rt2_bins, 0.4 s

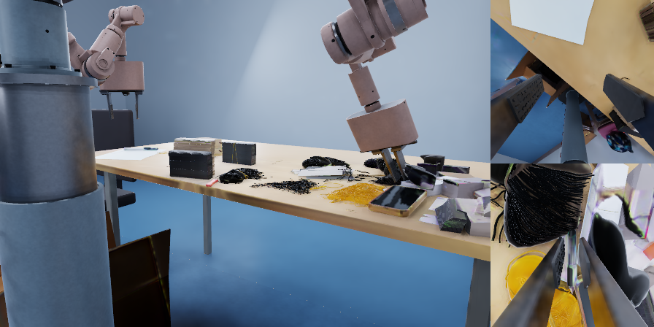R 639 -454 39, 29 -34 -90, -27 -93 27, 18. L 433 425 175, 3 1 -100, 69 -72 1, 82. Camera -251 -643 216, 78 60 -18, 61 -79 0

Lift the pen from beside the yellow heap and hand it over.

0 128 126 121 128 129 128 202 128 128 128 128 128 128 0
